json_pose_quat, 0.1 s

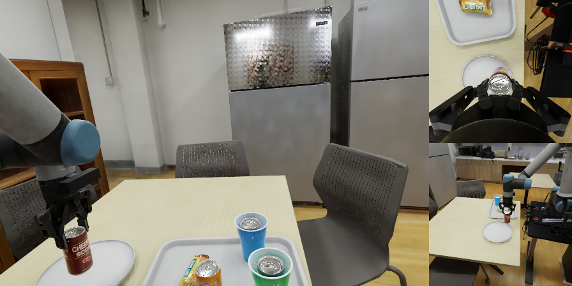R 382 179 179, 0 -1 -100, -100 -2 0, 54. Camera -19 -339 503, 92 31 -24, 29 -95 -10
{"arm": {"position": [0.382, 0.179, 0.179], "rotation": [0.003, 0.715, -0.699, 0.000], "gripper": 0.054}}

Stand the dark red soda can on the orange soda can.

{"arm": {"position": [0.396, 0.106, 0.201], "rotation": [0.002, 0.669, -0.743, 0.001], "gripper": 0.014}}
